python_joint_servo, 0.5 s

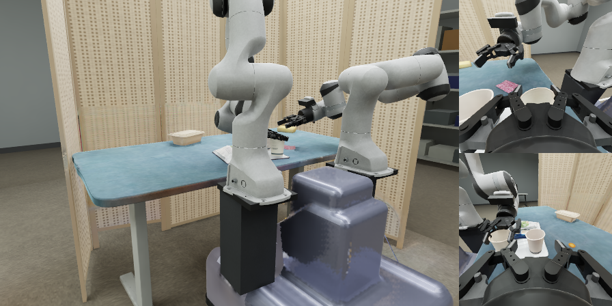R joints -117 79 66 -155 -21 144 -144, 391 -203 125, 23 92 -31, 97 -25 0, 85. L joints -21 21 -5 -149 -103 112 125, 286 -116 89, -15 -94 -30, -99 16 0, 65. Camera -788 770 364, 84 -48 -25, -49 -87 0
right.servo_j([-2.046, 1.388, 1.154, -2.698, -0.373, 2.519, -2.507])
right.gripper.move(0.085)
left.servo_j([-0.365, 0.369, -0.088, -2.596, -1.793, 1.953, 2.180])
left.gripper.move(0.065)

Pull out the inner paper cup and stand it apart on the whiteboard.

left.servo_j([-0.368, 0.366, -0.086, -2.598, -1.792, 1.963, 2.177])
left.gripper.move(0.085)
